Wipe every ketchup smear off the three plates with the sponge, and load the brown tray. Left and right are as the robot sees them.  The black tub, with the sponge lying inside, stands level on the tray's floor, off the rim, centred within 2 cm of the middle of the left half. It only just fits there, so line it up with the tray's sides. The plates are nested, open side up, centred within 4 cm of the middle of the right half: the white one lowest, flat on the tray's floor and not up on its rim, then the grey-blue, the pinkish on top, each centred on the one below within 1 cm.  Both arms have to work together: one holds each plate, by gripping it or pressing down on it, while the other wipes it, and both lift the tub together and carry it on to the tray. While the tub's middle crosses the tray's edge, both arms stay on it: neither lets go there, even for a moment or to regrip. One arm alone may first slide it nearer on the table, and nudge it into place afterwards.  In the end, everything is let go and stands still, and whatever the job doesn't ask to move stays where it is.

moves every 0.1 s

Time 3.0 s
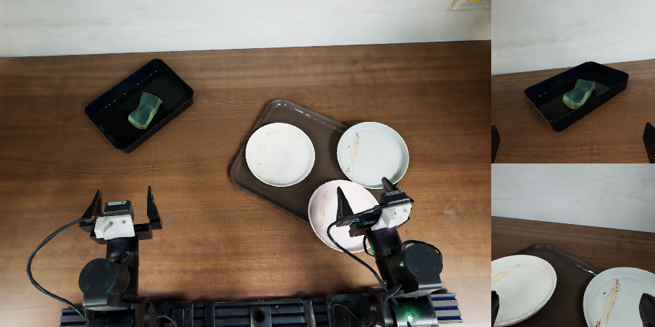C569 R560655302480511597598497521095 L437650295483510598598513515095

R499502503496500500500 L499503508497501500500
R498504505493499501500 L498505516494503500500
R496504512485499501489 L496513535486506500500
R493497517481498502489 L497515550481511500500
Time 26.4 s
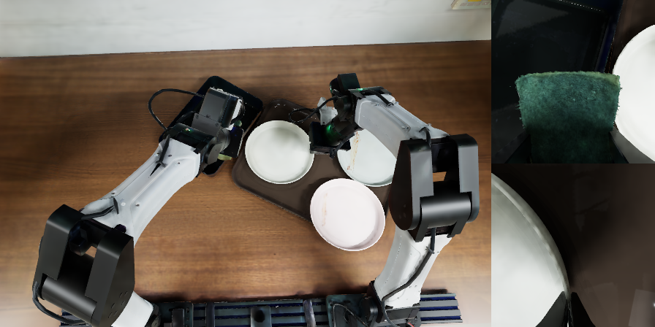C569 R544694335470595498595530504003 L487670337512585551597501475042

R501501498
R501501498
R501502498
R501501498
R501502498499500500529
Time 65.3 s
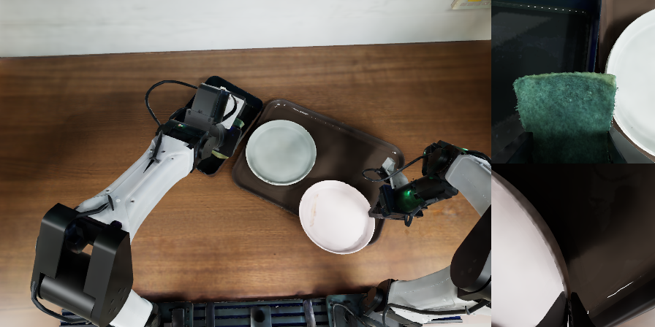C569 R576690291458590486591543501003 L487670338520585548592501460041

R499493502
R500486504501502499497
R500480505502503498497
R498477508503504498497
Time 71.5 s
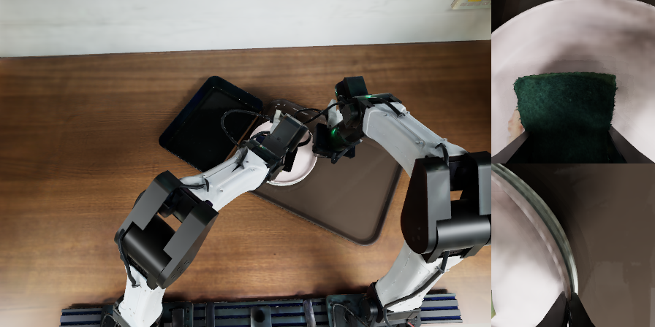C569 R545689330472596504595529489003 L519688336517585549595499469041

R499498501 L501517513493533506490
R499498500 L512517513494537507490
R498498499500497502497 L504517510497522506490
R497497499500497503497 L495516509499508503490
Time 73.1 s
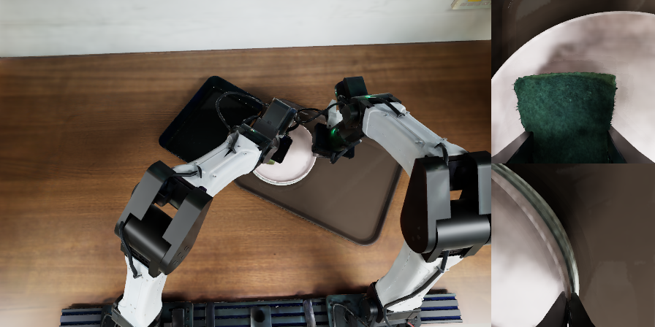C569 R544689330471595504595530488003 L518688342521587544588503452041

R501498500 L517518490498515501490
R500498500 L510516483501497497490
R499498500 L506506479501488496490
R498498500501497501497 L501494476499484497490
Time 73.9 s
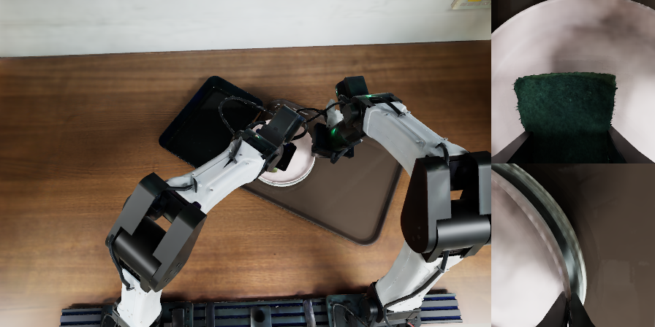C569 R543688330467594503594533491003 L517682334518588544590503458041

R505501501501501497498 L467450511506498495490
R505501501501501497498 L447463512505499496490
R505501501500501497498 L432481506503500498490
R505501500500501497498 L432494501501503500490
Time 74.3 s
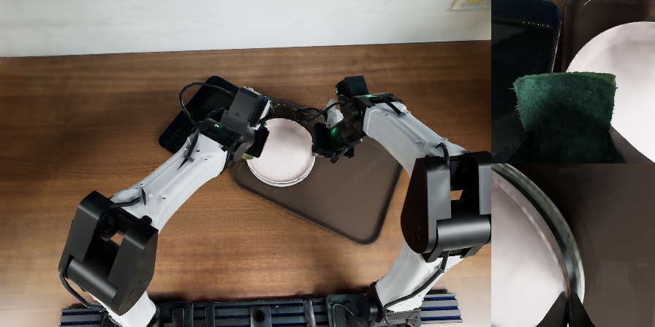C569 R544688330468595504594532491003 L498671338517585549593502464041

R504501500 L451499497500505500490
R503500499 L469497497501507499490
L489496498501507498490
L500496497501506498490
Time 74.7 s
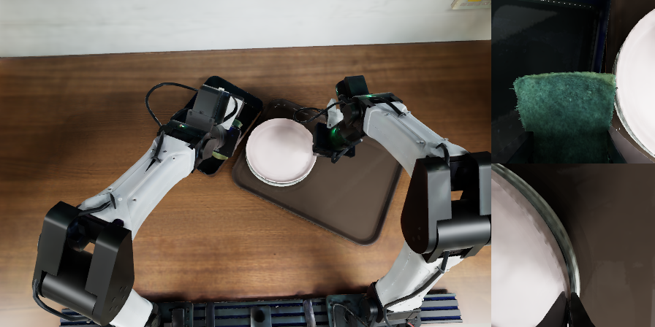C569 R544688331470595504595530491003 L486671338518586548593502463041

L504496497501505498490
L503496497501504499490
L503496497501503499490
L502496498501503499490
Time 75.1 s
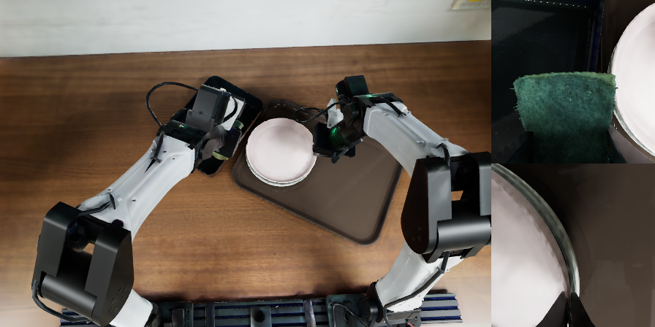C569 R544688331470595504595530491003 L487671337519586548592502460041

L502497498
L501498499
hold
hold
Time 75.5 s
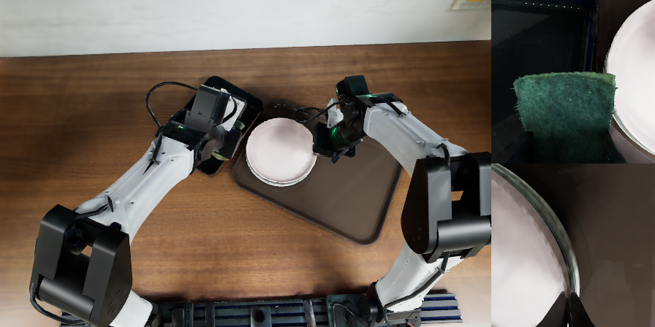C569 R544688331470595504595530491003 L487670337521585548591501459041

hold
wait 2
R504501497 L492500509
R509502496 L485501518500498500490
R519503492500500502498 L473503533
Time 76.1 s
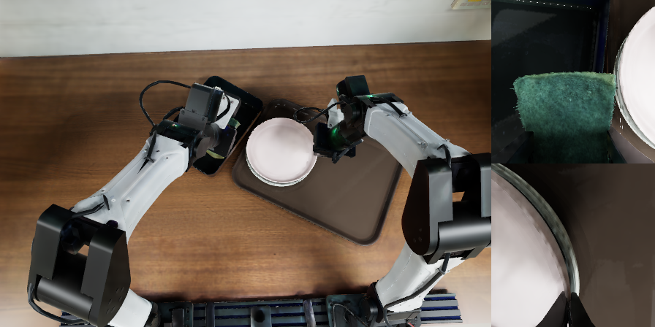C569 R545688331470595505595530491003 L485670338520585548592501460041

R529505488 L468505547500498500490
R536505487 L473517543
R536505488501497501498 L481528531
R535504487501496501498 L494538517
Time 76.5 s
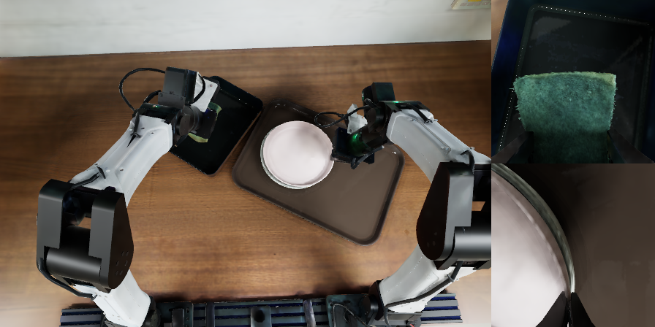C569 R557688327469595506594532487003 L472674351518585550593501464041

R535504486501495501498 L502542511
R535504485500495501498 L504546504
R535505484499495501498 L502556496495501501490
R535506482499495500498 L501552493494501501490
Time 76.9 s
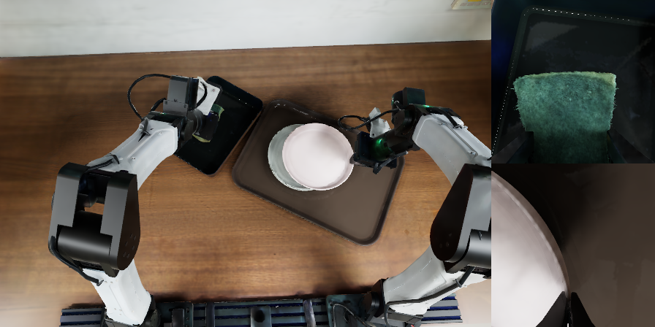C569 R567687325468594507594533487003 L473682355520582553593502462041

R534506482499495500498 L501543492494501501490
R534505482499495500498 L501529494495500501490
R535505483500495500498 L502521496495500501490
R535505484500495500498 L502519496495500501490
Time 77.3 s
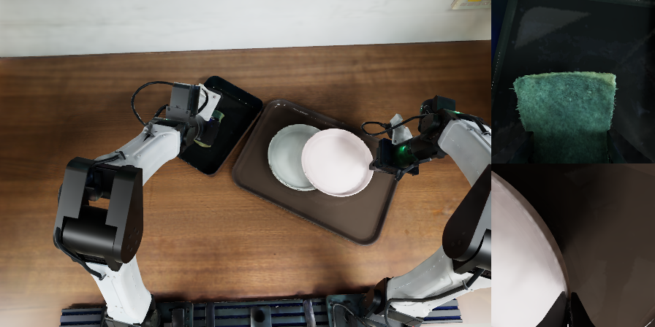C569 R581687320468594507594533487003 L473688354520583552593502462041

R534505484500495500498 L501519496495500501490
R531505485499494501498 L501519496495500501490
R528505488499494501498 L501519496495500501490
R521505494500495500498 L500515497496500500490
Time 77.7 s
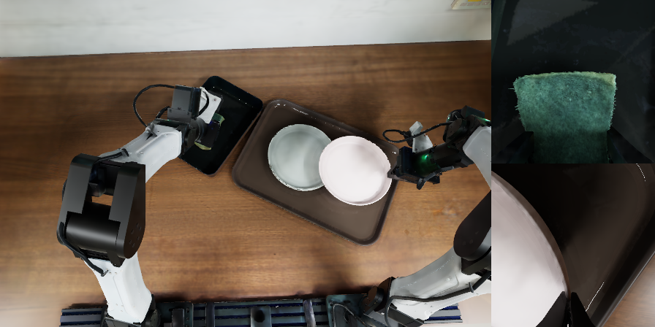C569 R591687315468594507594533487003 L473692353519585549593501462041

R516507498500495500498 L500506500
R509508499499496501498
R506508500499497501498
R503509500498497501498 L501499502
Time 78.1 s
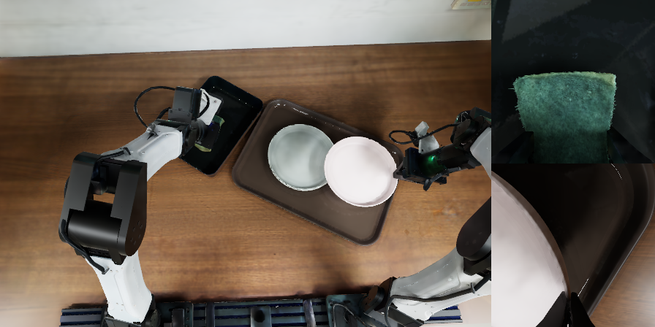C569 R593686315468595508594532490003 L473693352519585548593501462041

R502509500498498502498 L501499502
R502509500498498502498 L501498502
R502509500498498502498 L501498502
R502507499 L501498502
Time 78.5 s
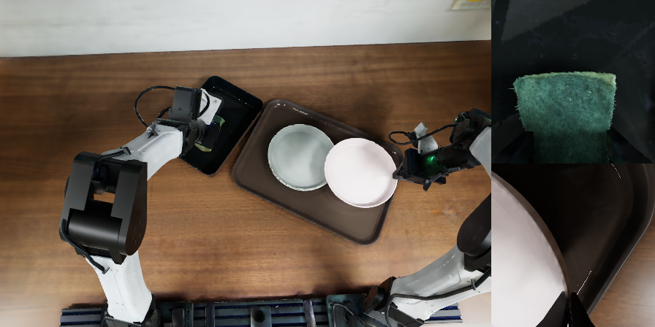C569 R594688315468594506594533491003 L473693353519585548592500462041

R501504500 L501498501
hold
hold
hold
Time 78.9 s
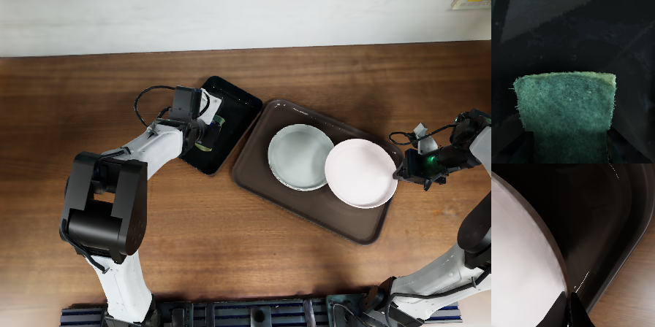C569 R594689315467594505594533492003 L473693353520585548592500462041

hold
R499498500 L500499501501500500523
R499495500 L500499501501500500523
R500489500 L500499501501500500519
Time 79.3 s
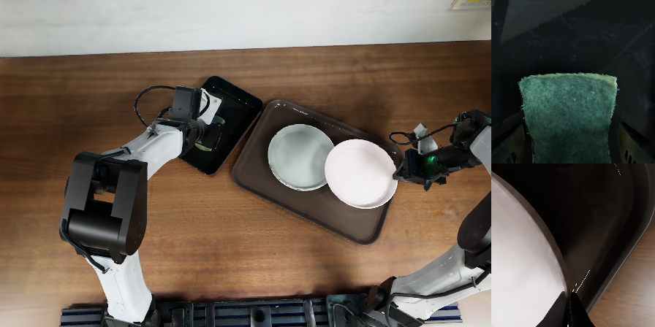C569 R594688315467594504594534491003 L473693353520585548592500462063

R500484501
R498480503 L500492501
R496477504502501499498 L499485501
R485479507503504499498 L499470501
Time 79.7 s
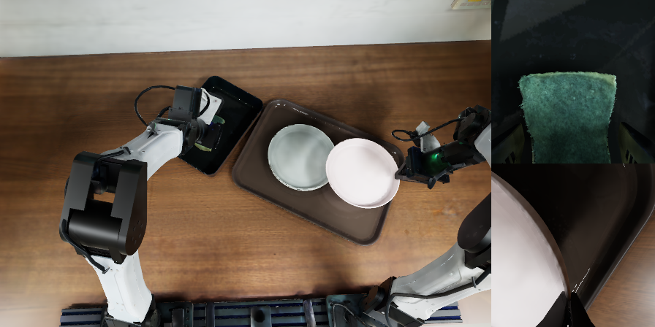C569 R594685314465594502593535490003 L473693352519586546592500462063

R475482510504506498498 L500455502
R477484509504506498498 L501456505504500500500
R469490507502508500498 L500451509506500499500
R463495506501510501498 L497454506503500499500
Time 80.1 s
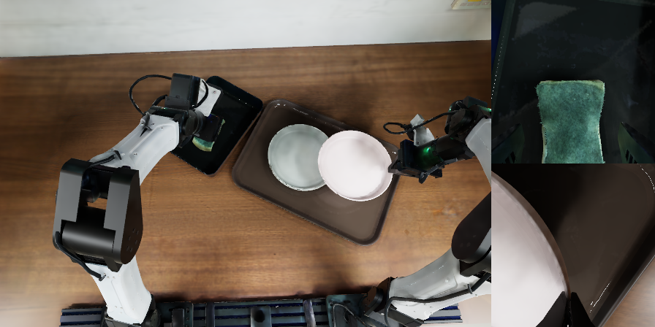C569 R587682317467594505593533487003 L473683352519587545592499462063

R467496504500509501498 L498463504
R463494504501510501498 L490471513502503498490
R461495506501512501498 L481480518498506497490
R467494503501510501498 L482488517498506498495
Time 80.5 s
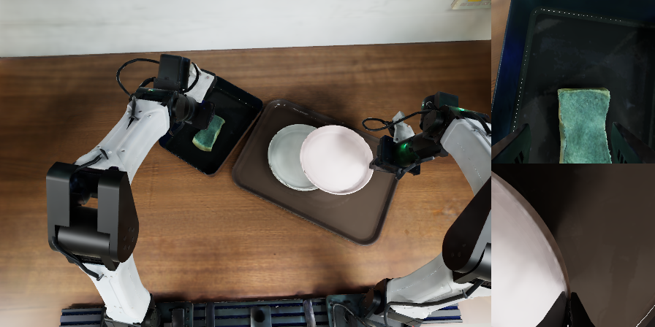C569 R576682320467594507592533481003 L469674357522587544592497461054

R467495503500511501498 L483502517496508498490
R469495503501511501498 L484512512493510498490
R469495503501510500498 L487511513494511497495
R473496501501508500498 L485507513495509497491
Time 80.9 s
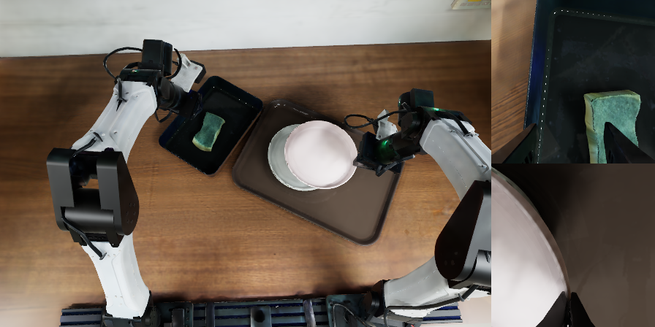C569 R566682322467594509591534475003 L463676362526590536589491456042

R479496501501507500498 L489504512496509497491
R483497500501506500498 L492503510497508498500
R486497499501505499498 L494505508498507498500
R487497499501504499498 L494505505498506498500
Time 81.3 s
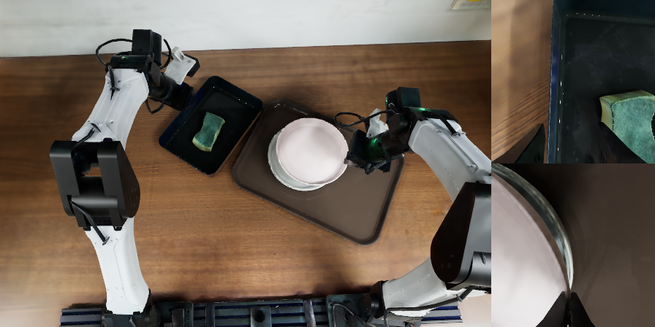C569 R562682323467594510590534472003 L460677366530590532587488452036

R489497498501504499498 L495505504498506499500
R491498499502503499498 L495505503498505499500
R491498499502503499498 L495506504498505499500
R490499498 L494506503497505499500
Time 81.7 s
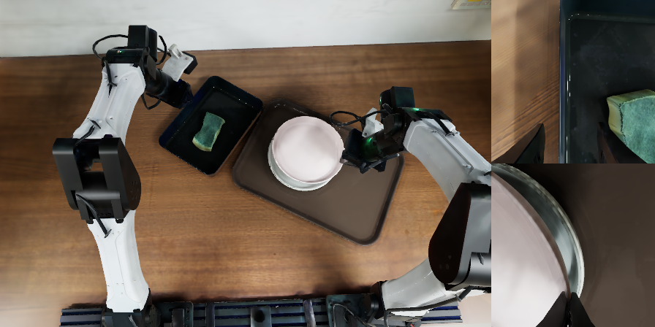C569 R559683324467594510589535470003 L458677368532590529585486449036

R492498497 L495506502498504499500
R495498497 L497505501499503499500
R497498497 L500504498
R497498497 L501504498
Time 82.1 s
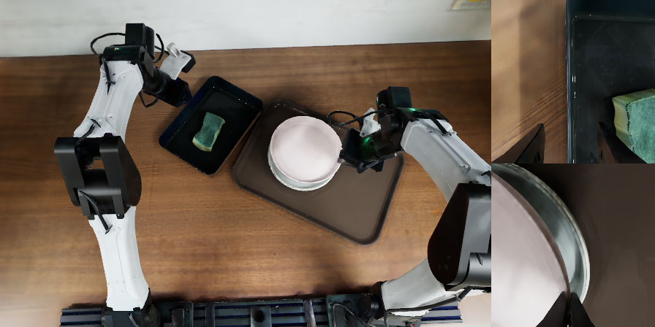C569 R558683324467594510589535469003 L457677369533590528584486448036

R497498497 L500505497
R497498497 L500505497
R498497497 L500505498
R500496500 L499504498
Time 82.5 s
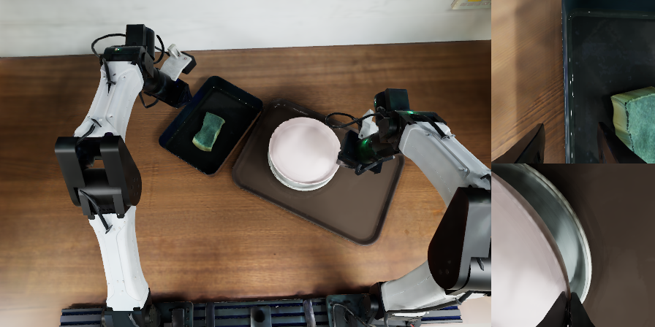C569 R557683323468594511589534469003 L457678368534590527583485447036

R500497500 L499502499
hold
hold
hold
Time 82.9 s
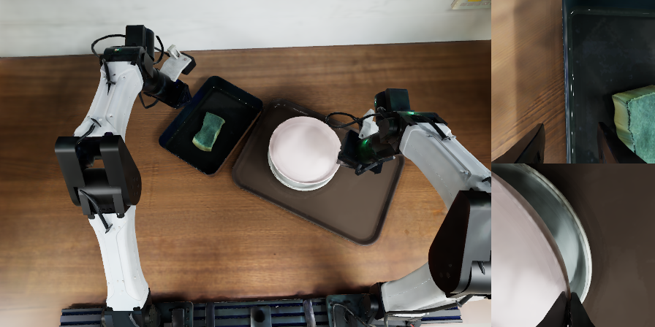C569 R557682323468594512589534469003 L457679368534590526583484447036

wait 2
R500502500
R500504500500499499498
R501508499499499498498
R501512499498499498498
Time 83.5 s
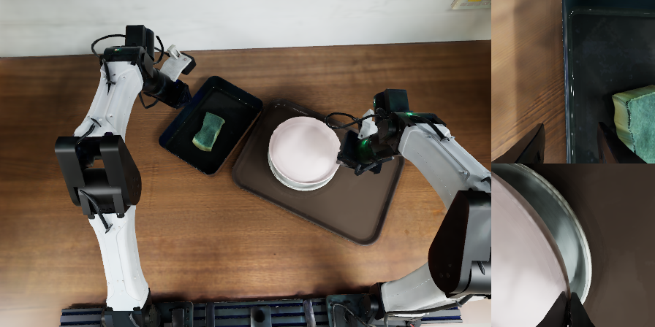C569 R557683323469594513589533469003 L457679368534590526583484447036

R501515498498500497498
R501518497497500497498
R501518496496500498498
R502516496495500499498
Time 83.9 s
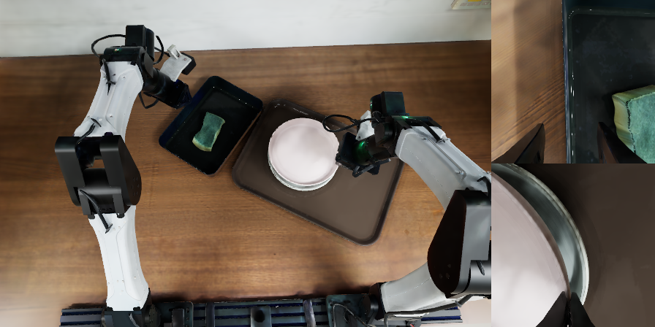C569 R558685323471595514590532470003 L457679368534590526583484447036

R502514497495500499518
R501514497495500499518
R501512497496500499512
R501512497496500499500
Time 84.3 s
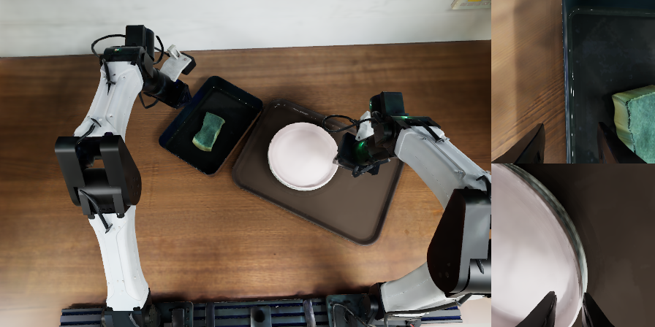C569 R557685323471595513590531470019 L457679368534590526583484447036

R502512497496500499500
R502511497496501499500
R501506498
R501503499
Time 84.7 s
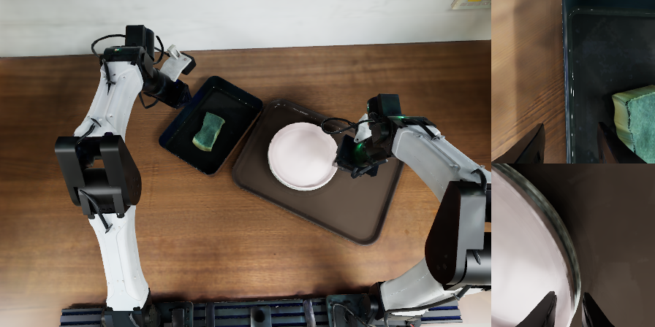C569 R558688322472595510590530469019 L457679368534590526583484447036

R501503500
R502504500
R503506499498502499500
R504508498498502499500
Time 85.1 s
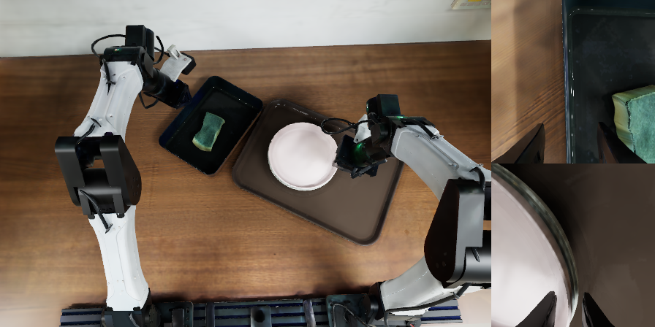C569 R558689323473596510590529468019 L457679368534590526583484447036

R507506497
R509504496
R508502496
R509501496
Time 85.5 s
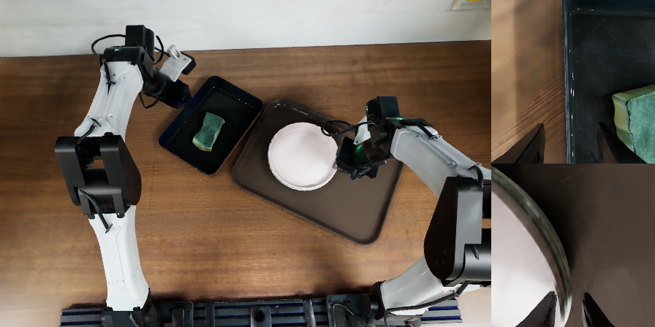C569 R559690322473596509590528467019 L457679368534590526583484447036

R511501496
R511500496
R510499497
R510499497
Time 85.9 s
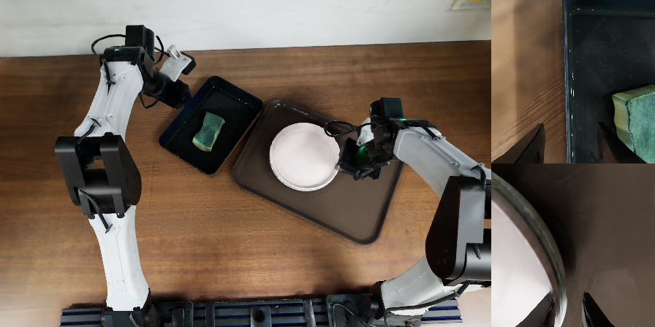C569 R560691321473596509590528466019 L457679368534590526583484447036

R508499497
R507499497
R506499497
R506498497
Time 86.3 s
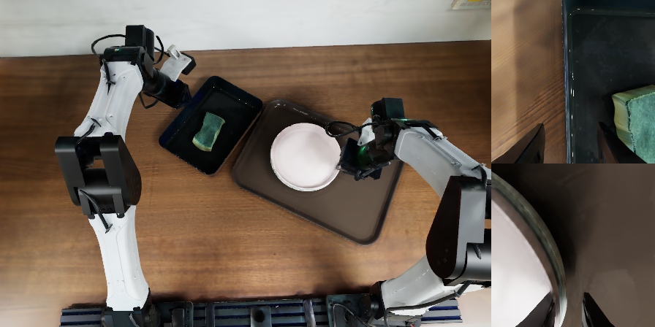C569 R561691321473596509590528467019 L457679368534590526583484447036

R506498497
R505498498
R503497499
R501497499
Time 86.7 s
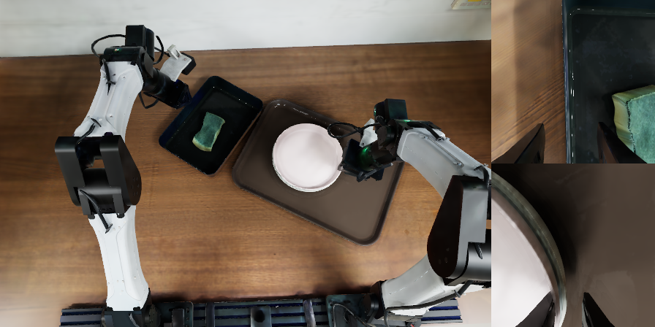C569 R562691321473596509590529467019 L457679368534590526583484447036

R501497499
R500497500
R500497500
R500498501
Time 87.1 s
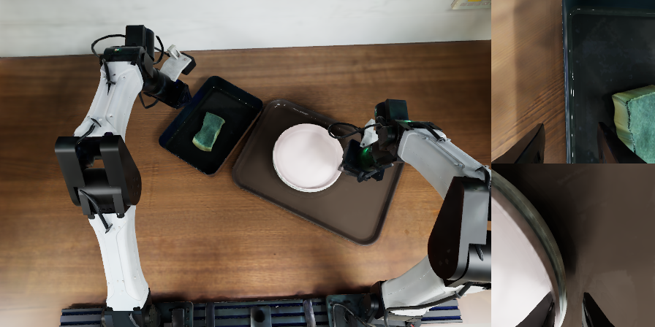C569 R562691320473596509590529467019 L457679368534590526583484447036

R500498501
hold
hold
R502499500 L501504500
R504500499 L501509500
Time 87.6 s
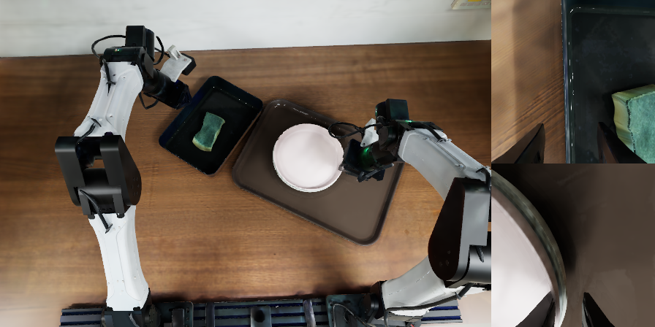C569 R563691321473596509590528467019 L457679368534591526583484447036

R511500497 L501517500
R516500494 L501521502
R522500491 L501522501
R524501488 L501522501
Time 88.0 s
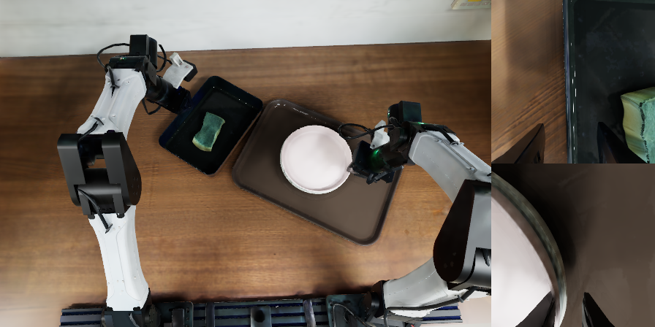C569 R569690319474596510590528466019 L457685367534590526583484447036

R526502488 L501519501
R526502487 L500516501
R526502488 L500511502
R526502487 L501509502
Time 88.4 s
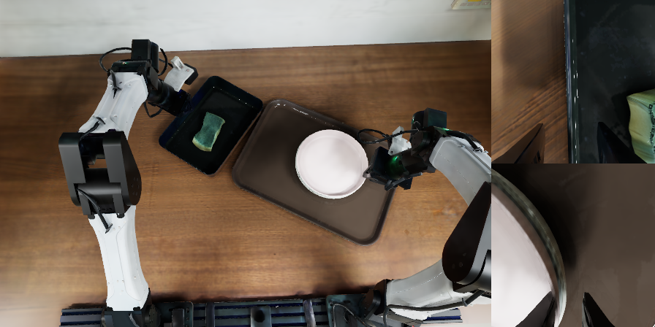C569 R579690315474596510589528465019 L457688367534590527583484447036

R526502488 L500509502
R526502487 L500509501
R525502488 L500509501
R524502489 L501509500
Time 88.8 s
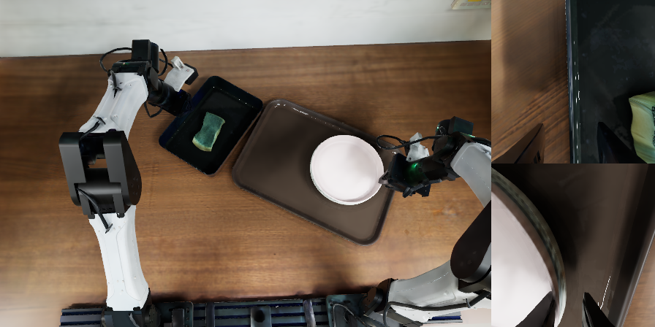C569 R588690311473596510589529465019 L457688368534590527583485447036

R520502492 L501508500
R518502494 L500505500
R513502497
R510502500
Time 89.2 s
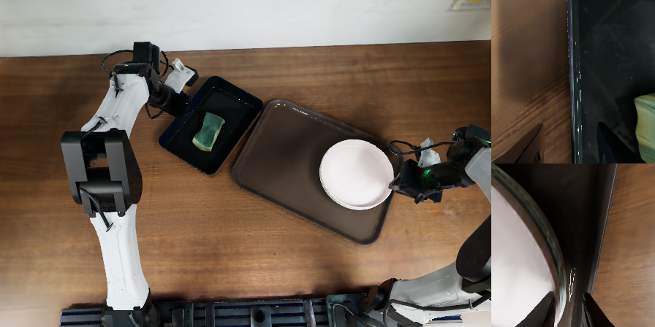C569 R593690308473596510589529466019 L457690367534590526583484447036

R506502502
R504502503
R503499504
R503496504
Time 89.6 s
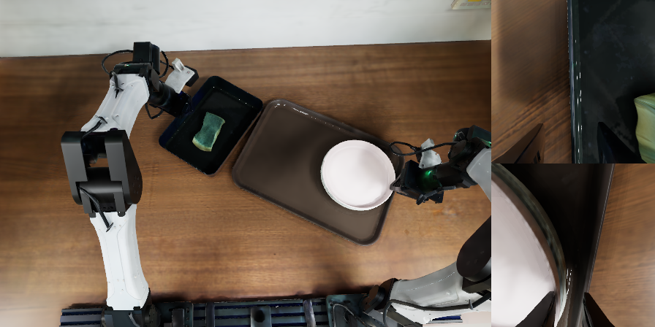C569 R593690307473596509590529467019 L457690367534590526583484447036

R504486505
R505477507
R505468510
R505462511504500498500
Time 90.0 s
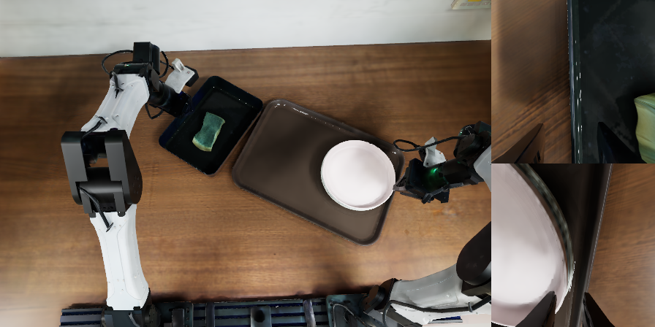C569 R593683306471596506590529466019 L457690367534590526583484447036

R505467512504500498500
R505474511504500498500
R504485510503500499500
R503491509
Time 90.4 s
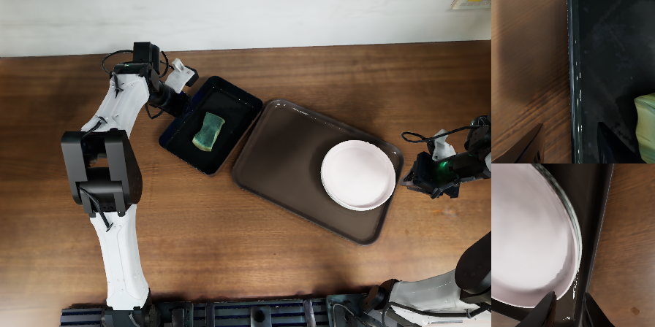C569 R594677307472596507590528466019 L457690367534590526583484447036

R503494509
R502494508
R502495508
R502496506
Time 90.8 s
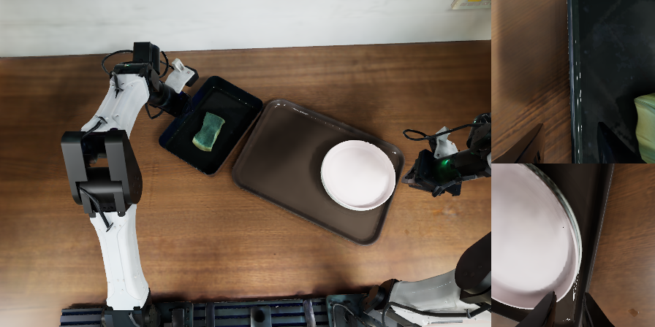C569 R594676308473596509590528467019 L457690367534590526583484447036

R500498504
R499500503
R499501501
hold
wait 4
